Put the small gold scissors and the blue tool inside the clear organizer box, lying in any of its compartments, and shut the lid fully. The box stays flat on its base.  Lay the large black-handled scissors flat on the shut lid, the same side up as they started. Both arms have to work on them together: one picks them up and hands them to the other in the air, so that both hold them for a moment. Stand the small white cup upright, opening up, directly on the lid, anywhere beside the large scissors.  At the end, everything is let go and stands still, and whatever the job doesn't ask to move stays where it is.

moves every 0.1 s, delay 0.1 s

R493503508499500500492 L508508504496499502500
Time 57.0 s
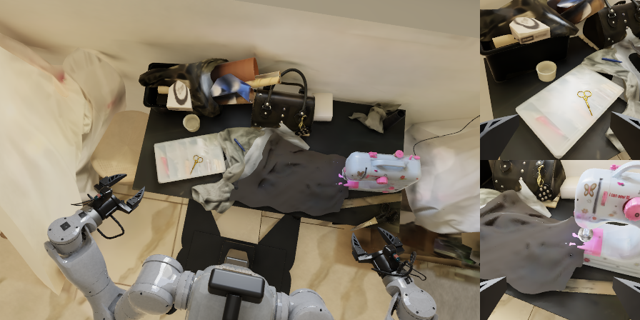C577 R607749245484560578598501519088e578716128 L407744288547556568583499444090e398748181

R485506517498499499492 L516516508492499505500
R468510533496497499471 L532529514485499510487e460448495
R458514544494497499475 L542540520479498513487e430389505
R449514548495496499462 L553557518471498516484e422364547
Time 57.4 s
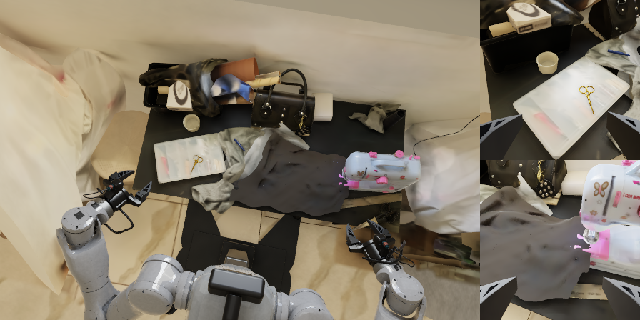C577 R598754257485565574598501519060e586717135 L414749295539566564585500448078e390738184

R447514547496496498472 L563572520464496519490e430369601
R443513543496496499476e546493549 L574585521458495521486e450390651
R440513540497495500488e546482557 L585599519452495524490e478418691
R439514535497495499486 L590612517448495526486e510441713
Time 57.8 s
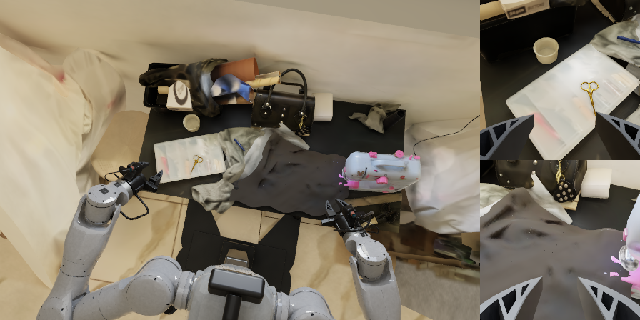C577 R577759276485569571598500521026e604715155 L424756306529579554588500452059e376713201

R438513533498496499490 L595622514445496528490e545458724
R436513529499496499487 L582621508451498527495e561474697
R436515525498496499491 L565612504460500525500e570487661
R434516520499495499487 L543585499474503519500e561496607
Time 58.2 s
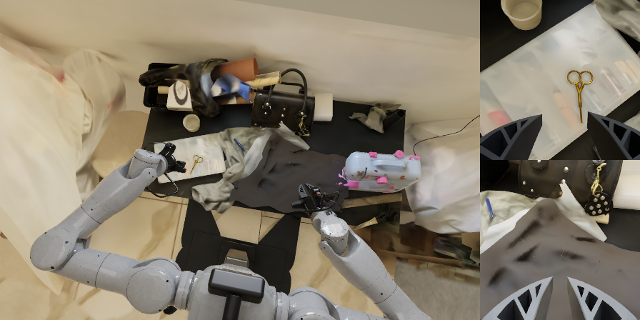C577 R552763289483569570597501523009e614703188 L443784314512598518591496459050e379701240

R434517516500496499491 L521551500489503510500e539500553
R432518510500496499500 L504519502498501503500
R430517507501496499500 L499504502
R429517501501496500500
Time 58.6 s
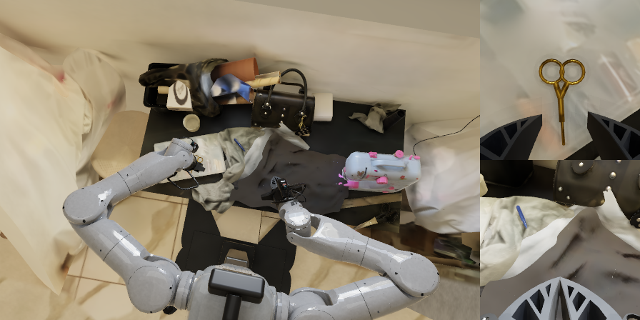C577 R526770295482568571597500525000e606696224 L448797314504600508590500456050e391700261

R429516496502496501500 Le504488504
R430516494503496501500e447526556 Le505484505
R429516493503496501500 L499496503
R430516492502497502500
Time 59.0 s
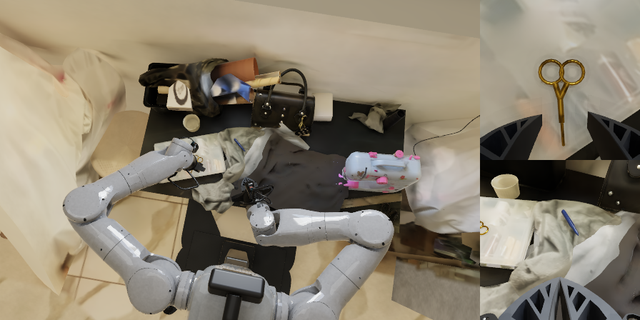C577 R498776294479564573596499528000e585703248 L448797314504600509590500456050e392697262

R431515493503497501500
R448512495502498501500 L499502498e507483505
R463508495501498501500 Le508480506
R483504499 L498496503
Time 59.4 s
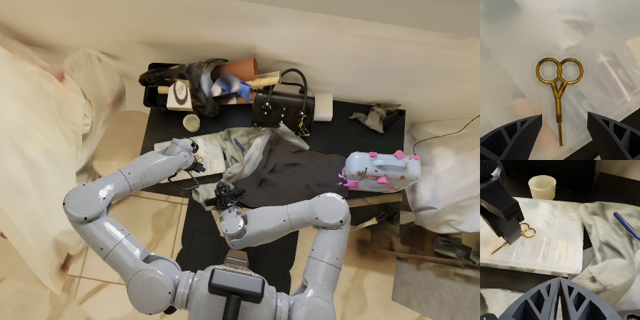C577 R477781292476562575595500531000e566711259 L448797314504600508590500456050e393695262

R494501499
hold
hold
hold
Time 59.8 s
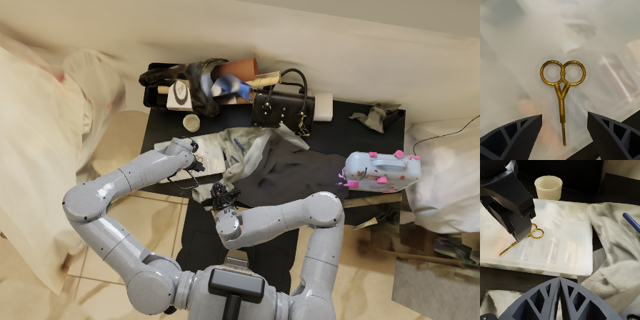C577 R475781292475562575595500531000e563712259 L448797314504600508590500456050e394693263

hold
hold
hold
hold
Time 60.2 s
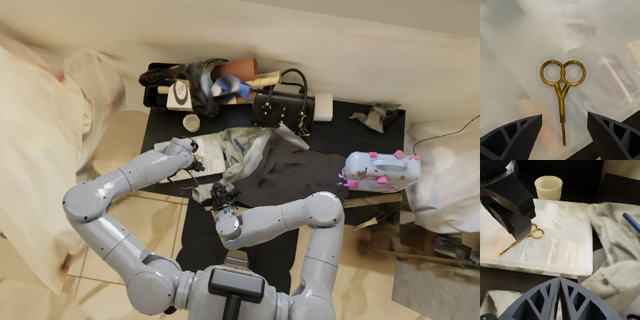C577 R475781292475562575595500531000e563712259 L448797314504600508590500456050e394693263

L500506501
L500512501
L498515500
L498514500e512491509
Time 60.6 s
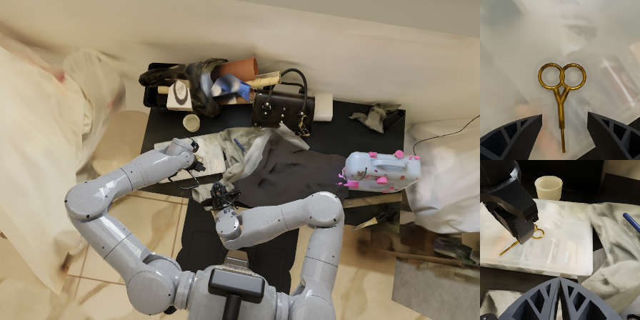C577 R475781292475562575595500531000e563712259 L449800315504600509590500456050e395692264

L498511500e513487509
L497505502
L498503502
L498502501
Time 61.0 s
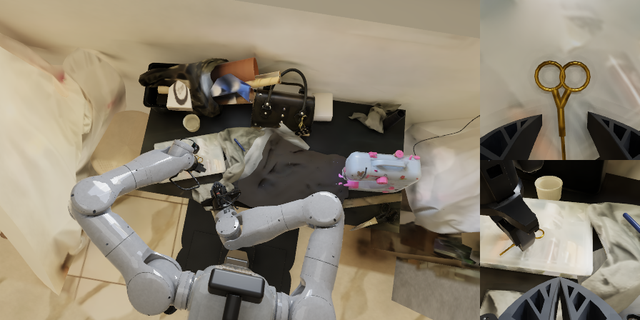C577 R475781292475562575595500531000e563712259 L448803314504600508590500456050e398690266

L498501500
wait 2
L499502500
L499503500
L500500500
hold
L500499500
hold
L500500500500500500492
L500500500500500500492
L500500500500500500464
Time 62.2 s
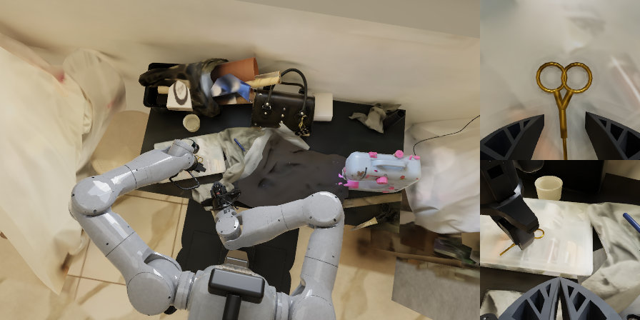C577 R475781292475562575595500531000e563712259 L448804315504600508590500456042e399690266

L500500500500500500467e503495501
L500500500500500500482e503495501
L500500500500500500484
L500500500500500500484
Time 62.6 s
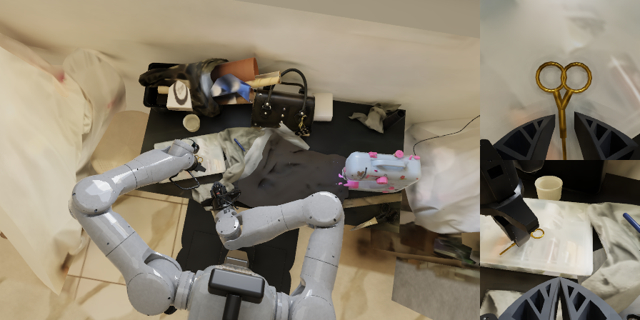C577 R475781292475562575595500531000e563712259 L448804315504600508590500456027e399689266

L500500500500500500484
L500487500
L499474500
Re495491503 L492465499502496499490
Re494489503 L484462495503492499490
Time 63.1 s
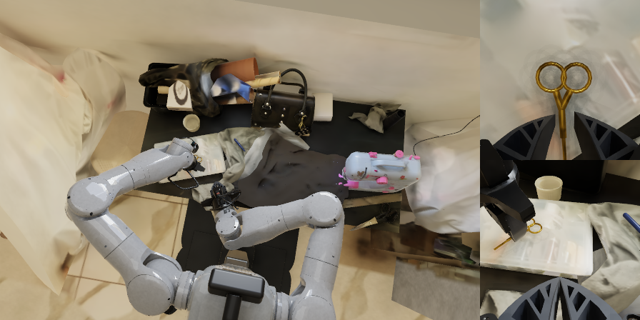C577 R475781292475562575595501531000e563712260 L447795313503600508591500458027e395686261

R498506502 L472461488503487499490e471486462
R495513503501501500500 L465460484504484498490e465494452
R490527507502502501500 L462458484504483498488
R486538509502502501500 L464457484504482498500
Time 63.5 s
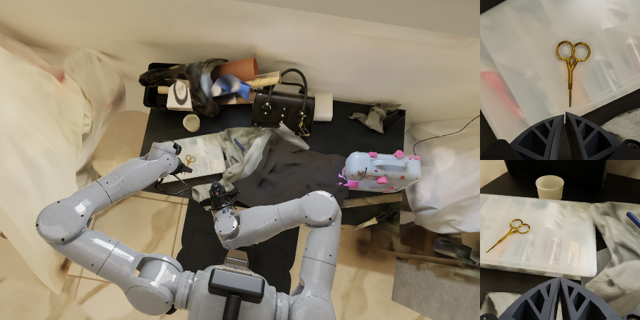C577 R472786293475560576595501530000e559713260 L431781306500599511598502478010e383686246

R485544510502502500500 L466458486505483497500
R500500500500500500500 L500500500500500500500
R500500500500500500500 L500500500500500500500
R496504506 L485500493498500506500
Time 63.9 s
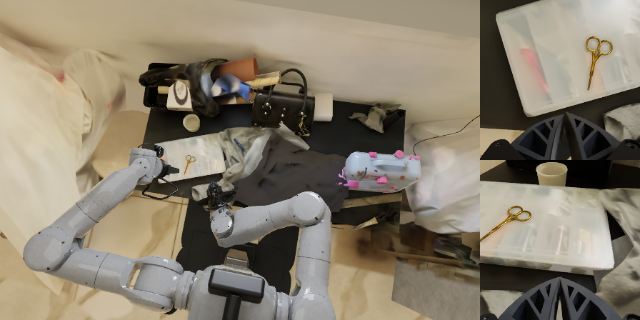C577 R469793295476558577596501529000e554719260 L422774302496599512599505490010e376694233

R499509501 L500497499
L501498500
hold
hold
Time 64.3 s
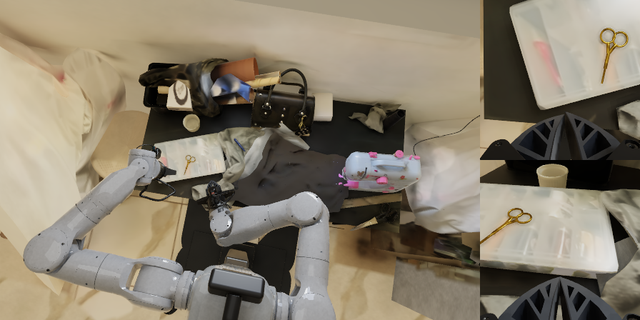C577 R469795295476559577596500529000e553720260 L422773302497599513599505490010e375695233

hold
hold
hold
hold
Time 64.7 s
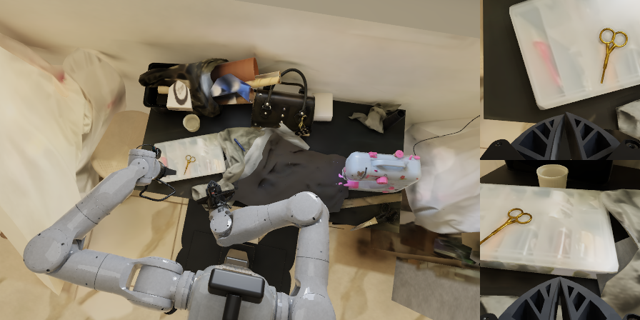C577 R469795295476559577596500529000e553719260 L422773302497599513599504490010e376693234

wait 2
L509507506499503499509
L517514512499507499509
L524529519497514501529
L536542524496519500525
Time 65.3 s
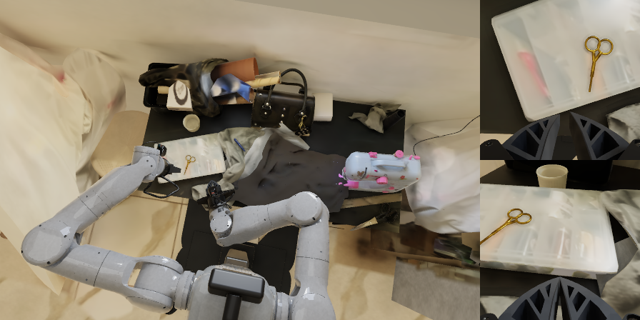C577 R469795295476559577596500529000e553719260 L430778308503599513598500480031e382686243

L530548518496514501519
L521547510496508501507e535500544
L511535505497504501500e526502529
L504524503499502502500
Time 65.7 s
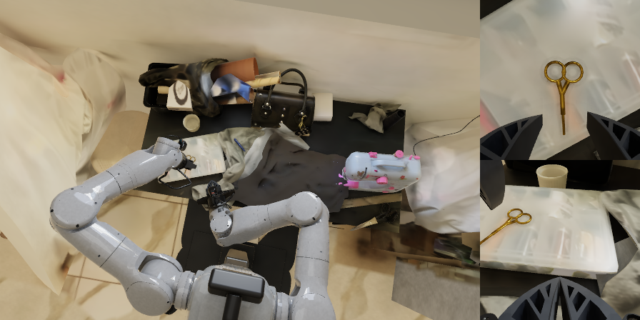C577 R469795295476559577596500529000e553719260 L441794314505600509594499466049e393682259

L501513501
L500505499
hold
hold
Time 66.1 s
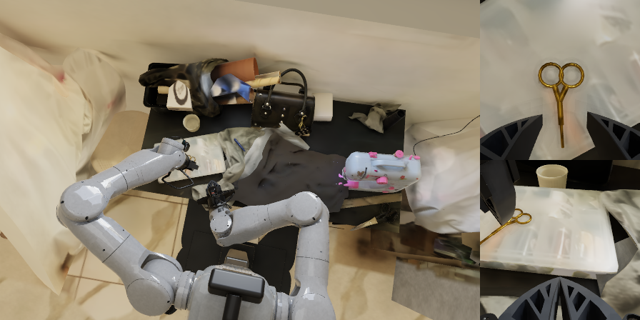C577 R469795295476559577596500529000e553719260 L441797314504600509594499466049e396683263

hold
L499509501
L497517501
L497517498
L499513498
L500507500
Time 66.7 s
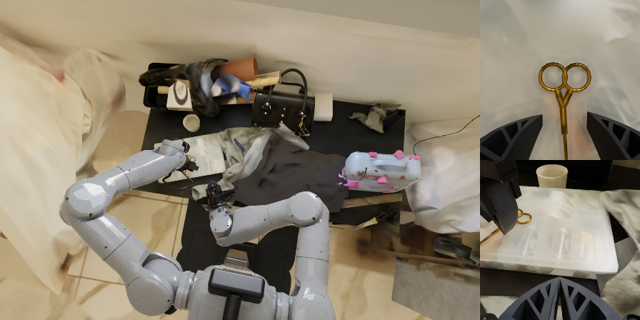C577 R469795295476559577596500529000e553719260 L441803315504600509594499466049e397685264

L500502500
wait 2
L500501500
L500502500
L500503500
L500504500
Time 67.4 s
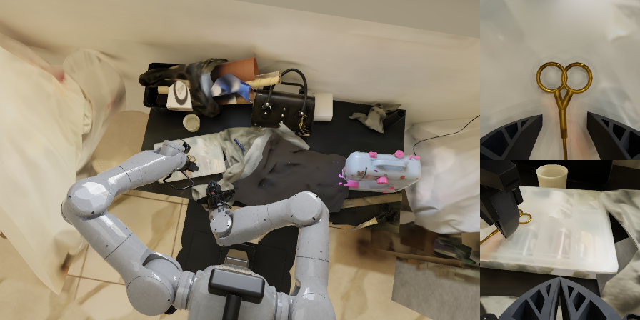C577 R469795295476559577596500529000e553719260 L441803315504600509594500465049e398686265

L500500500
L500500500
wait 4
L500501499500500500493
L500501499500500500493
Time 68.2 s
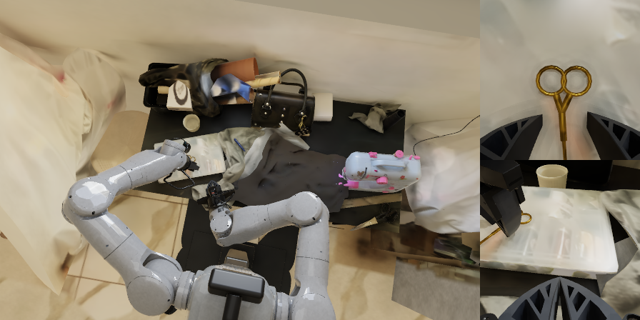C577 R469795295476559577596500529000e553719260 L441803315504600509594500465046e398686265

L500501500500500500464
L500501500500500500467
L500501499500500500481
L500501499500500500482
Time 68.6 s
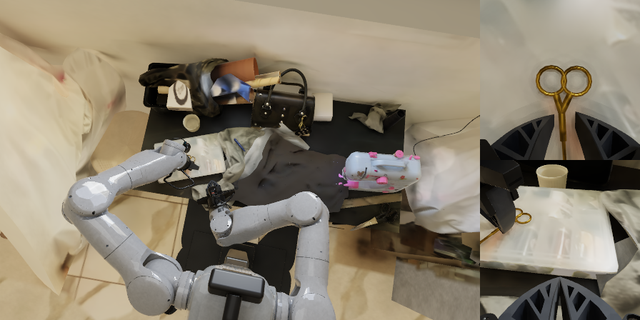C577 R469795295476559577596500529000e553719260 L441804315504600509594500466028e397685263

L500501499500500500482
L499486499
L499471498
L490458497503495499490
L480455491504490499490
R497507502e491500501 L471452484504486499490
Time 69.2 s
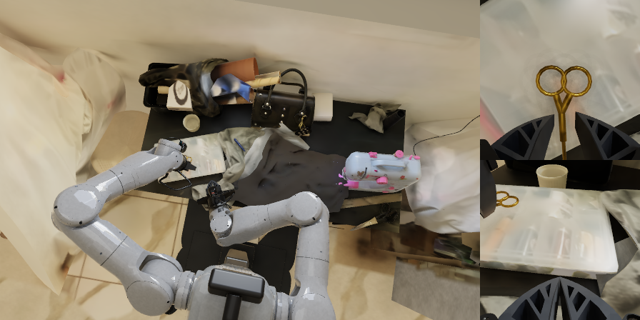C577 R469795295476559577596500529000e552720260 L436790311502600509596501472028e389684253

R494515504501501500500e486505500 L466449481505483498490
R492523509 L467448480506483497490
R491529512501501500500 L471448482507483496490e480493438
R494524515 L484456489507487495490e501452457
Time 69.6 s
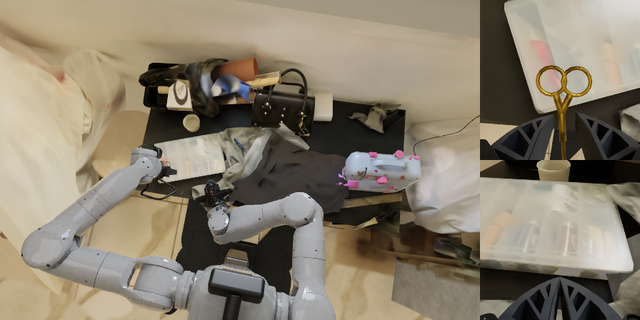C577 R466803299477557579596500528000e548722260 L423775301501599512600500492028e377686232

R496518516 L471456490506487500490e509436459
R498510516 L474469496505491501490e507459470
R499505514 L489486502504497502490
R499502507 L499497501
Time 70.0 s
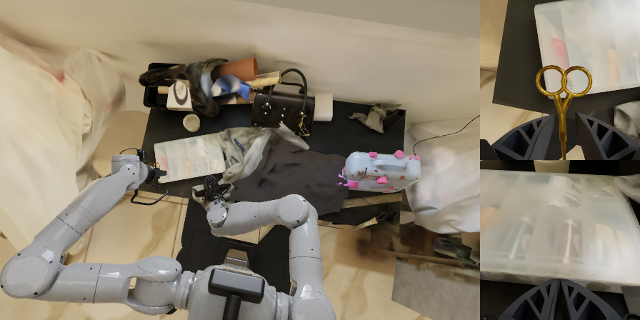C577 R465808306477557579596500528000e545726259 L416765298500599517600500504028e378674223

hold
R499500499 L499499502
R499500499
hold
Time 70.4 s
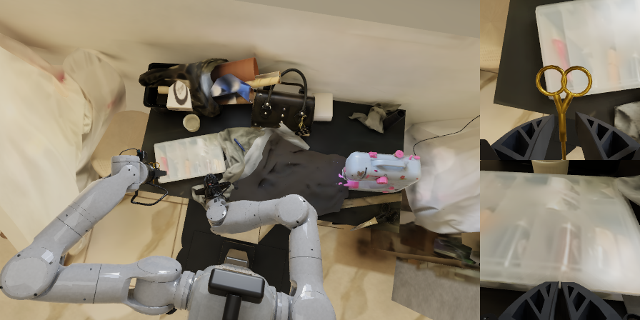C577 R465808306478557579596500527000e545726259 L416764298499598517600500504028e378674222

hold
hold
hold
hold
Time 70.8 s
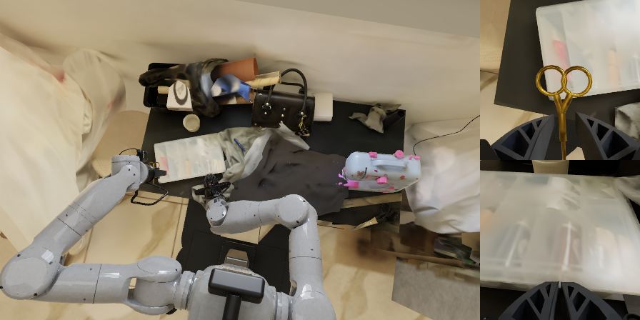C577 R465808306477557579596500527000e545726259 L416764298499598518600500504028e378674222

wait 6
R500492500
R500484500
R500475506
R500472509
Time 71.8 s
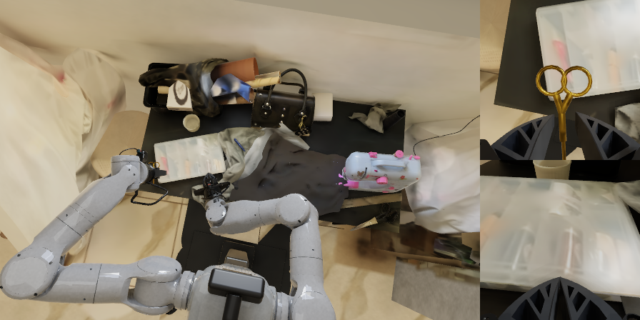C577 R464803306477558578596500528000e546723260 L416764298499598518600500504028e378674223

R499466515 Le504490501
R498462518 Le505488501
R497457523502500500500 L498500499
R497455526501499500500
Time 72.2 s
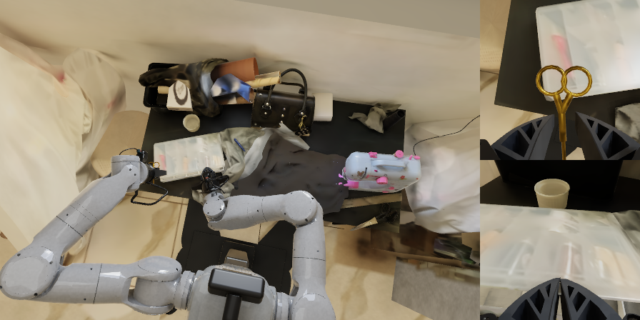C577 R463789312477558578596500528000e549715261 L416764298499598518600501504028e379672223

R496457530501497501500e512482502
R496458534502496501500e511484501
R497463539501496501500 Le506488501
R497466542501496501500 Le506488501
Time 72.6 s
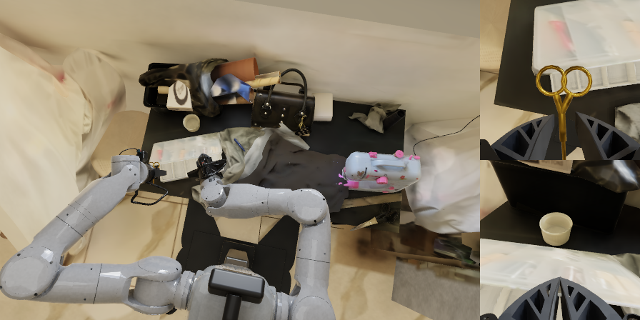C577 R460773324471558576594500535000e551708262 L417764299500598518600499504028e380671223

R497472546502497500500 L498500499
R496477548501497500500
R495484544501497500500
R497488540501498500500
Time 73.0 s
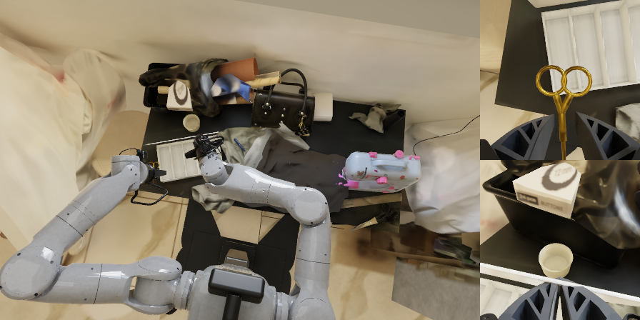C577 R458765341466558574591501541000e548704262 L416764298499598518600500504028e381669224

R497493535501498500500 L500508505499499499490e504496510
R497494535502498500500 L500516510498497499490e503502519
R500498521 L498533519496494500490
R502500507 L500546526494493500490
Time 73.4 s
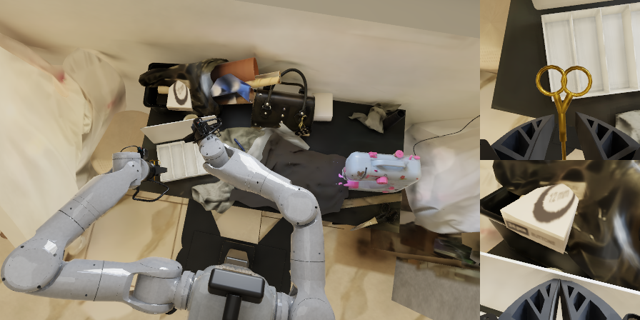C577 R456763353464557574590500544000e543704262 L416769305498599517600500508028e382671231

R509503497499499499514 L500554523493492499490
R517505494497498498506 L499557520493493499490
R535507489495497496507 L498553514494496500490
R547509483493496495500 L496547509496498501490
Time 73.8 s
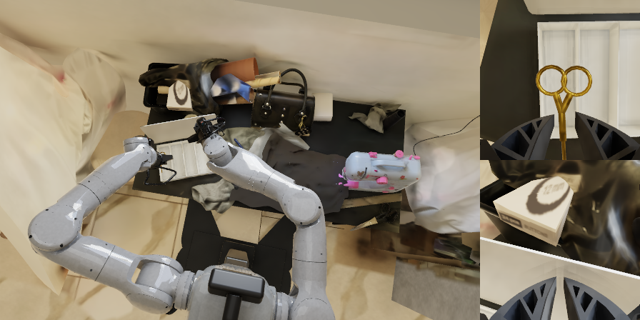C577 R462765350463561570588500547006e550703262 L416789316499599511598499518028e386679248

R555514481492495494512 L497534504
R555516480491495493510e545495490 L498524502
R554521480490494492509e539498489 L500512501
R550524481489494494505 L500504500
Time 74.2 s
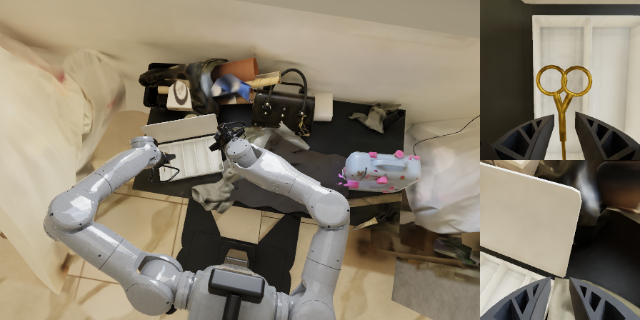C577 R484773340464574556583499555018e565700259 L415799317499600509598500518028e390682256

R549529483489494493506
R547531484489494492500
R535523490492496493500
R524514495496498495500 Le497504498
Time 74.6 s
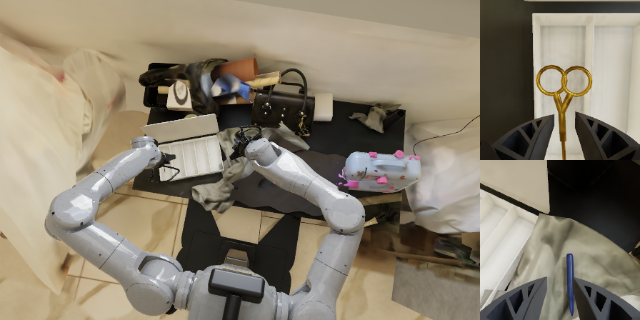C577 R501785333467585541578500562022e573699256 L415799317499600509598500518028e390682256

R512505499 Le497504498
R506501501
R502499502
R502499502
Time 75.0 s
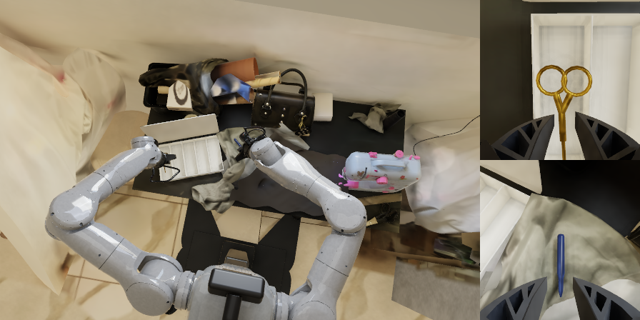C577 R503786332468586539578500563022e574699256 L416799317499600509598500518028e390683256

R503499502
R503499502
R502500502
hold
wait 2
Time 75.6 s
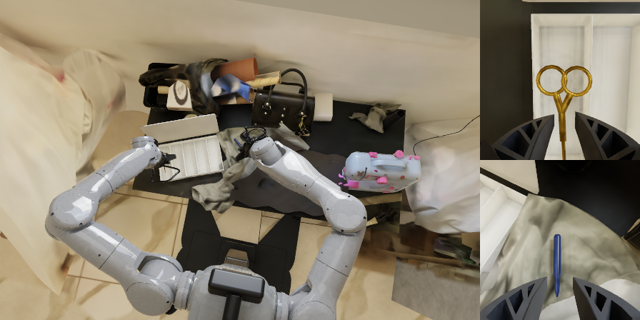C577 R504786333469586539578499563022e573700256 L416799317499600509598500518028e390684256

hold
R497504502 L499509501
R495509505 L498519501
R490520508 L498524499
R487527512 L499525499
R490526509 L500521499
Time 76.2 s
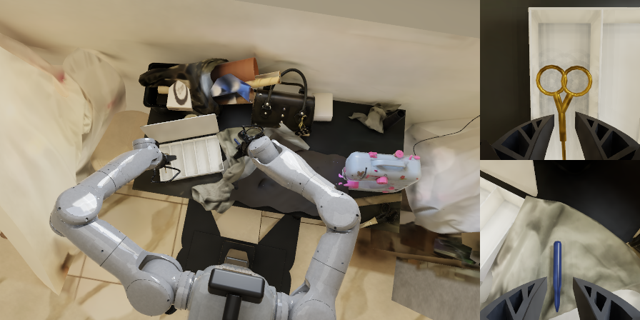C577 R500792336468586540578499563022e569703258 L415807318499600509598499519028e392686259

R494521506 L501517498
R498517502 L501509499
R499515500 L501503500
R500509499
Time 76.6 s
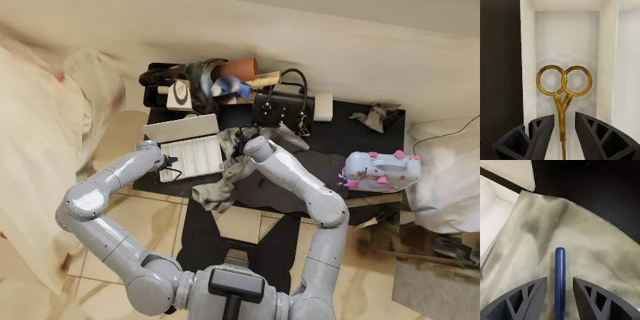C577 R499799338469586540578499563022e564707259 L415812317498600509598500518028e393688261

R500503499
R500501499500501501478 L501499500500500500514
R500501499500501501478 L501499500500500500508
R500501499499500500490
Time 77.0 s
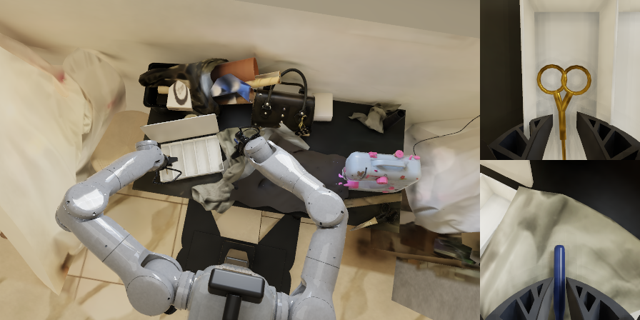C577 R499800338469586540578499563008e564708259 L415812317499600509598500518036e394688261

R499500499499500500492
R499500500500500500493
R500500500500500500493
R500489500 L500488500
R500478500 L500475500
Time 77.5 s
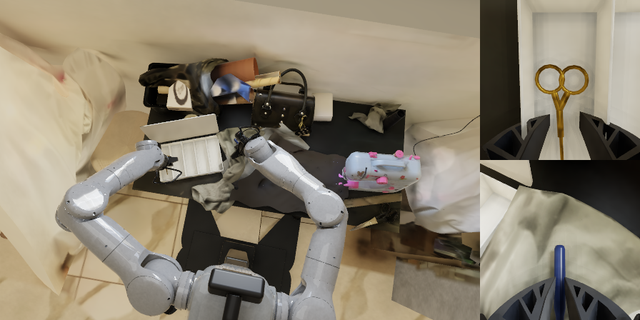C577 R499799337469587539578500563008e565707259 L415810317498600508598501518036e393687260

R500470502 L501468502
R500471501 L501468503
R500482501 L501459503
R500493502 L500450502e484491475
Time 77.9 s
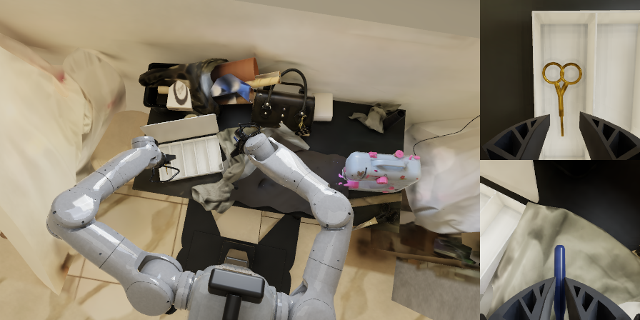C577 R498789338468586539578500563008e567703259 L415797316498600507598501518036e389683255

R501499500 L501458504e487496480
L503472505
L502487502
L501496501
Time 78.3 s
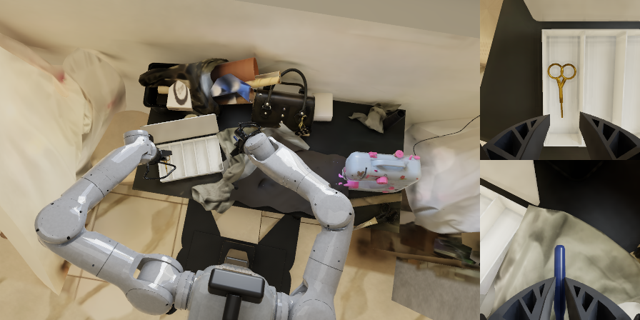C577 R498789338468586539578500563008e567702259 L415784318498600509598500518036e386681249

hold
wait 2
R493501497500505500493 L500496500500506500500
R485503493500509500492 L501491501500512501500
R463507482499516501493 L503481505500521501505
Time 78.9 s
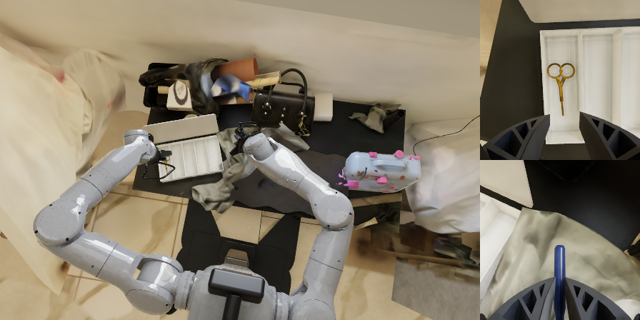C577 R497789337472586542583499556008e564704259 L415783317498600508600501510036e386680248

R451508476499524501493 L505474506500529502505
R442512471499524502493 L505470509501531502507
R443516473499523501493 L506471508500531502500e525456504
R458527481499514501493 L500467511500534504506e530453506
